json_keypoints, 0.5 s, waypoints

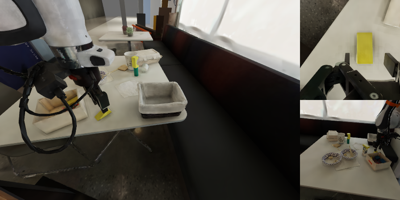R 382 -242 48, -3 0 -100, 44 90 -1, 60. Camera 191 -487 329, 70 18 -69, 27 -96 3
{"arm": {"points": [385.4, -241.9, 168.3, 364.6, -278.0, 48.9, 399.4, -206.1, 47.8]}}

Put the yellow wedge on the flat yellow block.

{"arm": {"points": [384.6, -243.1, 135.4, 367.1, -278.6, 15.2, 401.3, -206.3, 15.5]}}
